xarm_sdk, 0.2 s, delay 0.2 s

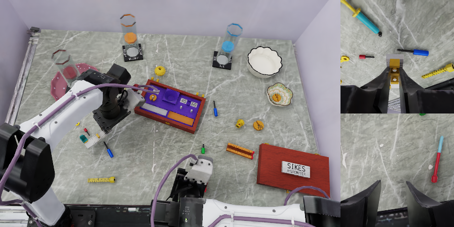R 117 -72 76, 71 -8 -70, -20 -98 -8, 36. L 286 189 81, 0 0 -100, -74 -67 0, 13. Camera 11 12 851, 40 -4 -92, 1 -100 5
right.set_servo_cartesian([117.3, -71.5, 76.0, -173.4, -45.5, -16.0])
right.set_gripper_position(346)
left.set_servo_cartesian([286.1, 188.8, 81.3, 179.8, 0.0, -47.8])
left.set_gripper_position(123)

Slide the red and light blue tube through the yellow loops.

right.set_servo_cartesian([92.8, -136.2, 68.0, -179.6, -39.4, -20.4])
right.set_gripper_position(345)
left.set_servo_cartesian([285.8, 189.0, 81.2, 179.8, 0.1, -47.8])
left.set_gripper_position(0)
